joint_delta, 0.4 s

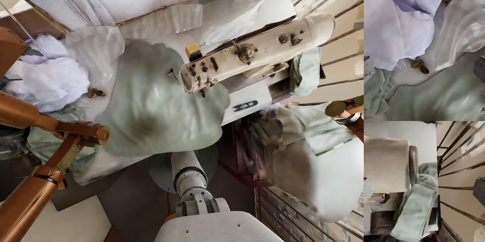R joints 130 -77 -48 -111 13 129 -38, 516 -530 292, 50 6 -87, 32 -94 12, 84. L joints 40 104 -106 -116 21 145 -31, 436 450 249, 25 1 -97, 62 -77 15, 84. Camera 276 73 680, -4 -7 -100, -6 -100 8

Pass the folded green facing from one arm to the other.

R536386735574287410354500
